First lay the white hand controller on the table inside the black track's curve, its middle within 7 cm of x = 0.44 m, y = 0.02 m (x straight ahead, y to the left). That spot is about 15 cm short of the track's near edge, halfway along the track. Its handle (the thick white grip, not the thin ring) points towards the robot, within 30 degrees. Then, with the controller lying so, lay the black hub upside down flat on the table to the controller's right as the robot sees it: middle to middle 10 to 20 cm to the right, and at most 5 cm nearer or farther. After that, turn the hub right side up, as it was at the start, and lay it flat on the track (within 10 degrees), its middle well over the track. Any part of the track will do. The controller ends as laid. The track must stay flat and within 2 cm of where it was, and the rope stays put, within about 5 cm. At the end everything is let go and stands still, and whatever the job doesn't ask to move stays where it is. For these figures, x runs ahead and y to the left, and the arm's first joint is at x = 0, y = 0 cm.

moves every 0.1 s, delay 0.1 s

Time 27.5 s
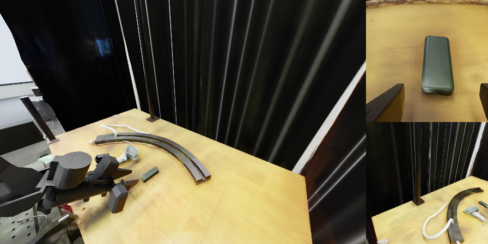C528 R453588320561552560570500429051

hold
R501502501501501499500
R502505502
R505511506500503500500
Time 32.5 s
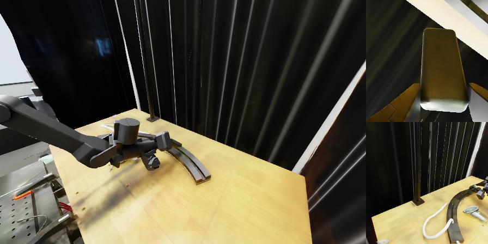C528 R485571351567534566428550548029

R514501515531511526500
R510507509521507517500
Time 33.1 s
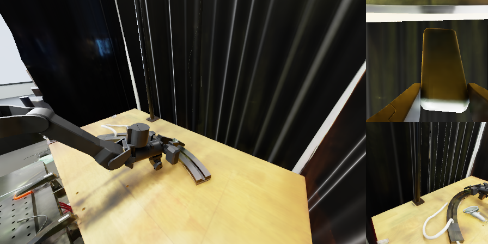C528 R491578356568529568429500571029

R499514499498500502500
R498513497496500504500
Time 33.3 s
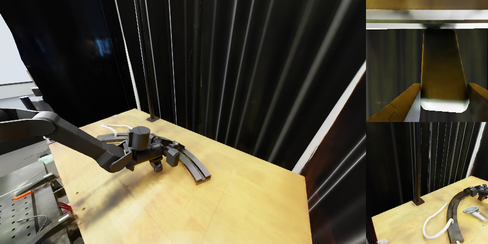C528 R490581356567530568429500571029

R496514495493500506500
R495516495492500508500
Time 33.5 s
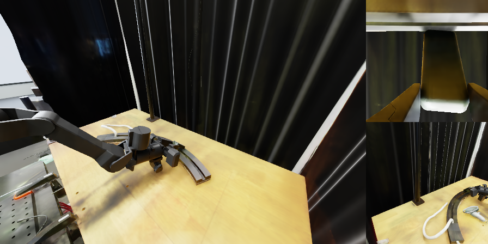C528 R490582356567533567429500570029

R495516494492501509500
R497512495492501508500
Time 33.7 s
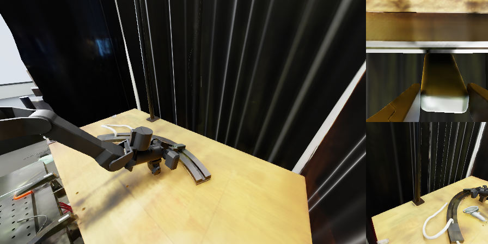C528 R489586354564541565429500570030

R497510496492500507500
R498508498493500506500
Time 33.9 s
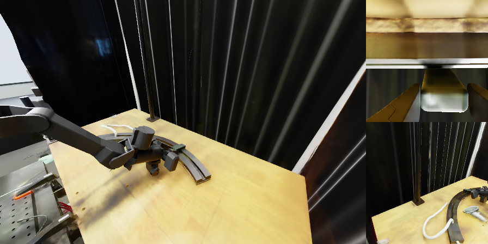C528 R488588353562548562429500571029

R499507498494500506500
R499505500496500504500
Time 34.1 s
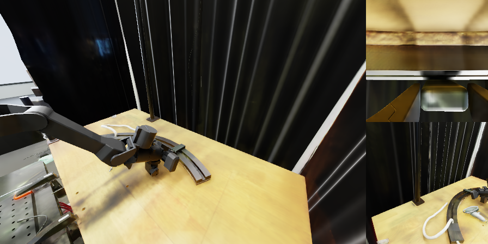C528 R488590353559554560429500571029

R500503500
hold
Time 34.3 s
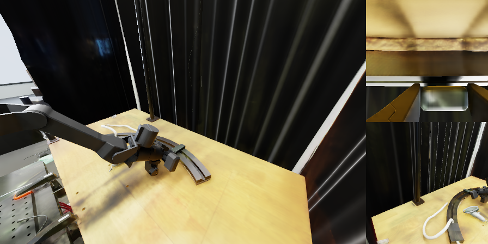C528 R487590353558557558429500571029

hold
hold
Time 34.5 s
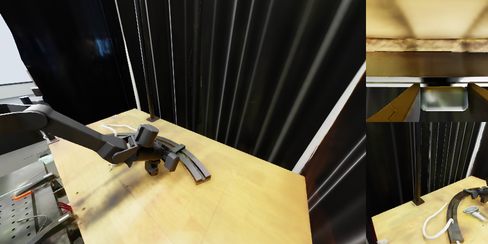C528 R487591353558557558429500571029

hold
R500500500500500500527
R500501499500500501527
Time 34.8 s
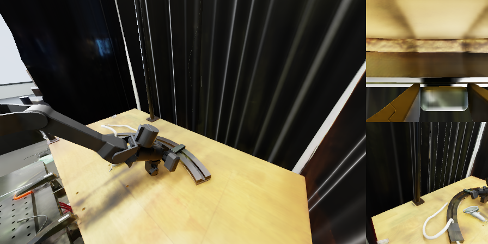C528 R487591353558557558429500571034

R500499500500500500517
hold
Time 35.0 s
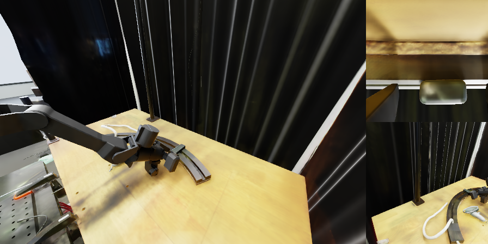C528 R487591353558557558429500571058

hold
hold
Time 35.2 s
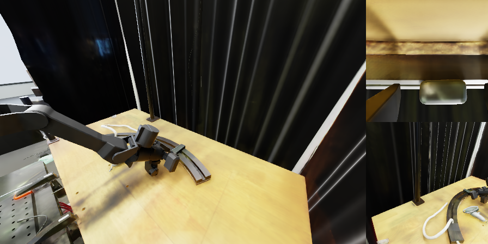C528 R487591353558557558429500571056

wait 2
R498495498
R496491495
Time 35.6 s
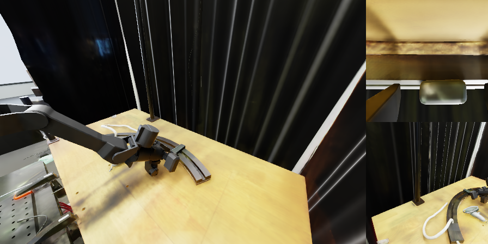C528 R487591353558557558429500571056

R492480489
R489470485
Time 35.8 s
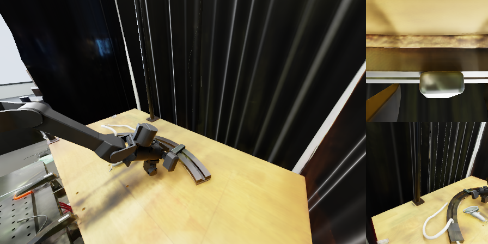C528 R486588351558557558429500571056

R487465482
R486466482
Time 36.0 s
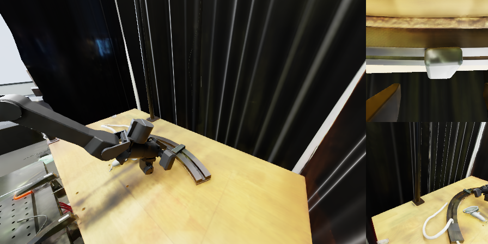C528 R484582348558557558430500571056

R490475486
R494485492
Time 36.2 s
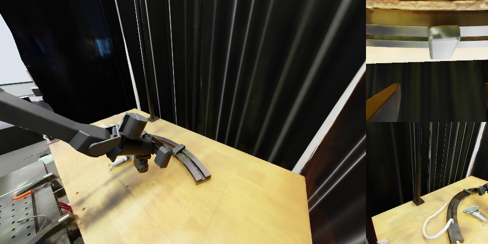C528 R482575345558557558430500571056

R497494497
R499498499
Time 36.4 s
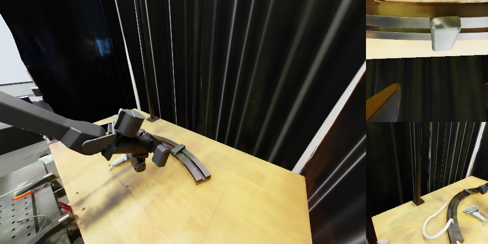C528 R481573343558557558430500571056

hold
hold
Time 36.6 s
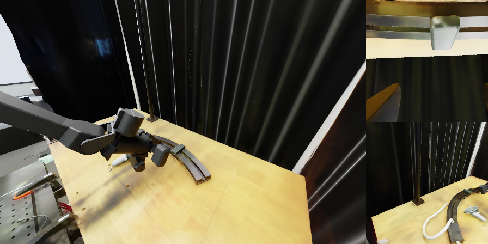C528 R481572343558557558430500571056

hold
hold
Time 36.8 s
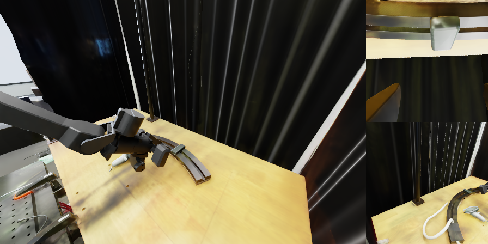C528 R481572343558557558430500571056

hold
hold
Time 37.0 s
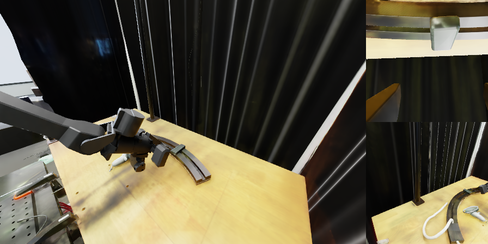C528 R481572343558557558430500571056

hold
hold
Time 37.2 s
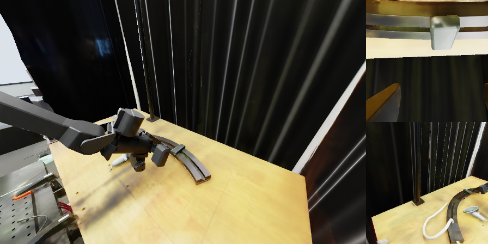C528 R481572343558557558430500571056

hold
hold
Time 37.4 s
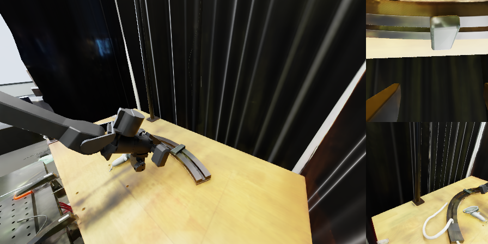C528 R481572343558557558430500571056

hold
hold
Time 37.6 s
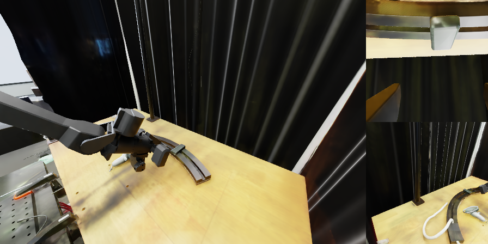C528 R481572343558557558430500571056

done
